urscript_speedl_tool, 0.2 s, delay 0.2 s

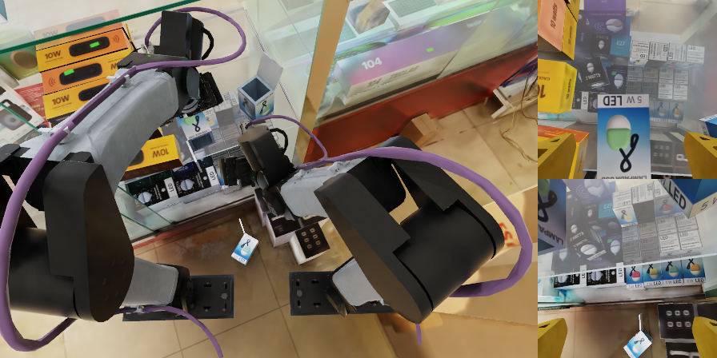R -40 632 281, -36 74 57, 93 22 31, 87. L -162 525 366, -19 86 46, 90 -4 44, 77. Camera 1116, 1 94 35, 100 -1 0

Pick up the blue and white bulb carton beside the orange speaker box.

speedl(in_tool([0.000, 0.000, 0.000, 0.00, 0.00, 0.00]), a=5) # right
rq_move(13) # right
speedl(in_tool([-0.017, -0.009, 0.088, 0.01, -0.07, 0.00]), a=5) # left
rq_move(47) # left
